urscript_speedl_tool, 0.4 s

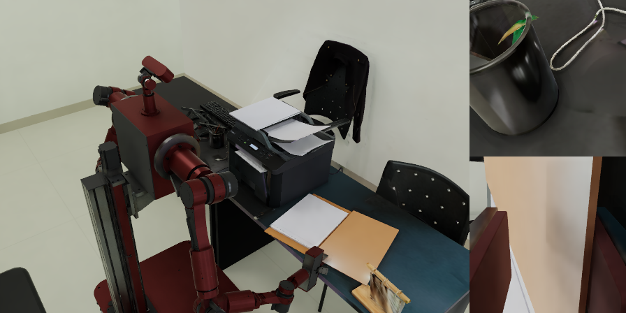R 362 1309 1173, 62 30 73, -14 95 -27, 23. L -174 1183 1951, 75 40 52, 44 28 -85, 92. Camera 1334, 0 56 83, 100 0 0

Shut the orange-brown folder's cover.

speedl(in_tool([-0.023, -0.065, -0.012, 0.00, -0.01, -1.34]), a=5) # right
rq_move(211) # right
speedl(in_tool([0.000, 0.000, 0.000, 0.00, 0.00, 0.00]), a=5) # left
rq_move(1) # left
